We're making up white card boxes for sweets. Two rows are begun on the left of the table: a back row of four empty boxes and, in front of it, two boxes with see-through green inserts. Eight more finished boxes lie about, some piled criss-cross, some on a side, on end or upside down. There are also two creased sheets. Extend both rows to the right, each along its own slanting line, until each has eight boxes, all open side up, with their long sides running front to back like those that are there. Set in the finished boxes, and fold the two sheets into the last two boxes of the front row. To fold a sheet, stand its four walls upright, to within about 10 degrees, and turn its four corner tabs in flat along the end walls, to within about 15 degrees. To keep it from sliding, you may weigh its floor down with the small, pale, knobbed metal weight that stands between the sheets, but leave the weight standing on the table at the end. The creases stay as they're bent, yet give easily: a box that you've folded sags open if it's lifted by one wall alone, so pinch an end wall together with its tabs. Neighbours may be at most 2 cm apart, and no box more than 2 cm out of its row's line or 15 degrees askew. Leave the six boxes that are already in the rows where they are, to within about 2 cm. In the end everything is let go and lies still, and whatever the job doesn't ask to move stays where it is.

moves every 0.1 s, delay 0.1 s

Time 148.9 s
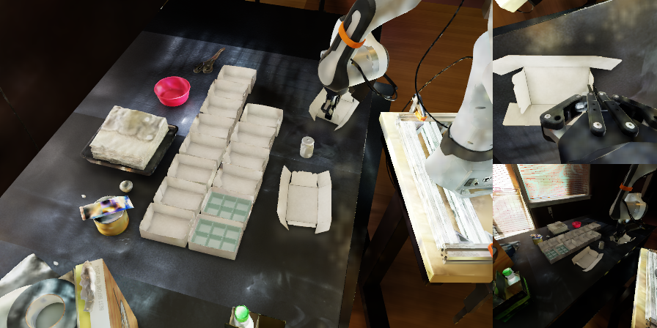C549 R568724490499600503447501415002e605564442

R501496492497501498500
R501501492497501498500
R501505492497501498499
R501507493497501498499
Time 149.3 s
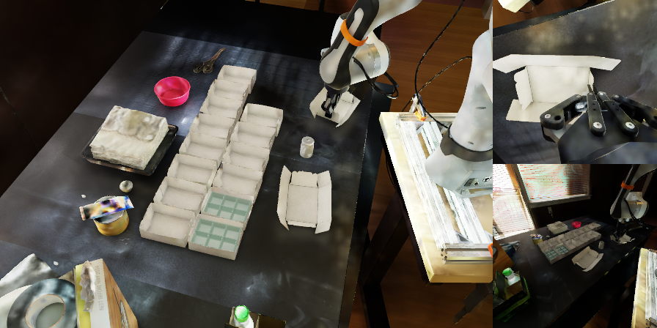C549 R568723490498600502447501415002e606563442

R501503493497501498535
R501498495497501498535
R501480496497501498531
R501463495497501498522
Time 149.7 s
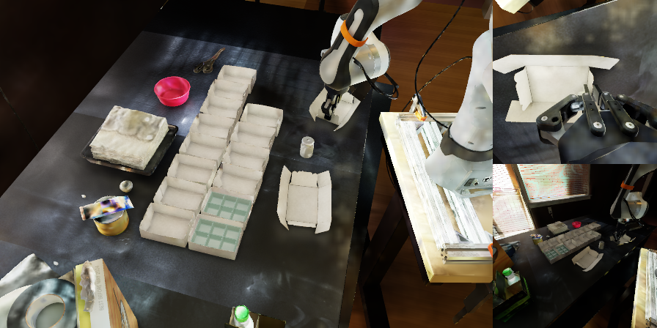C549 R568723490499600502447501415019e607563441

R499464495497496499516
R499472492496492501507
R501485498496476500507
R502493508497460498505
